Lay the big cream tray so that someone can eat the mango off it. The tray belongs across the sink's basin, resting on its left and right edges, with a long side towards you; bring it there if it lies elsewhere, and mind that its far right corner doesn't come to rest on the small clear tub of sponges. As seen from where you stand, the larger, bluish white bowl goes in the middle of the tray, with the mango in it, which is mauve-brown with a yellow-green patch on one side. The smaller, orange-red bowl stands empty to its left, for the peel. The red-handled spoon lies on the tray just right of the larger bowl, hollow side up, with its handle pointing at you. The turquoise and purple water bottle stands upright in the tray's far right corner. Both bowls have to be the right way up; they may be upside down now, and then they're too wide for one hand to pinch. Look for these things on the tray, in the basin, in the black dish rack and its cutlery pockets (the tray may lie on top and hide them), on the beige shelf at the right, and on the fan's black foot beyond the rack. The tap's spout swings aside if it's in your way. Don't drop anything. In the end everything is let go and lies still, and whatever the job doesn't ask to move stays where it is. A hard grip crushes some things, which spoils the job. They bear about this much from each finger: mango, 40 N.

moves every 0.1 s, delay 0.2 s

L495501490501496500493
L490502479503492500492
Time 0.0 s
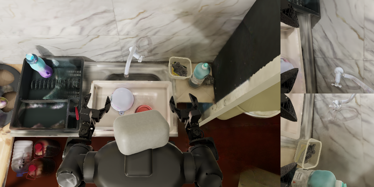C572 R552766341484528595599503516092e572737194 L442765341517529594598501483093e426738194

L487507470502490500485e496468473
L486510468501490500488e489467477
L489509468501491500483
L489509468502490500488
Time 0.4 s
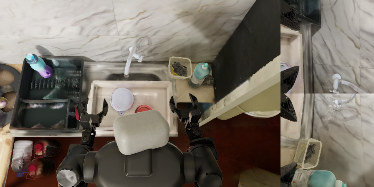C572 R552766341484528595599503516092e572737194 L437764334505524597600502495082e428730186

L487509468502489500484e496475486
L486510467501489499489e488477490
L490508468502492500486
L489508468502491500491
